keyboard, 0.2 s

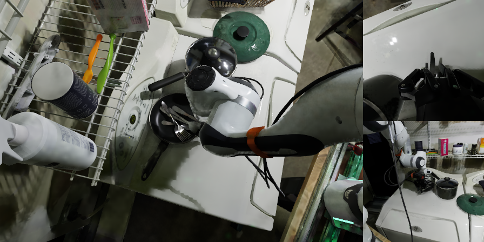R 109 784 191, 19 97 -12, -56 1 -83, 38. Camera 843, 0 96 27, 100 0 0

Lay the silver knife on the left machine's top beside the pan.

> f3 s1
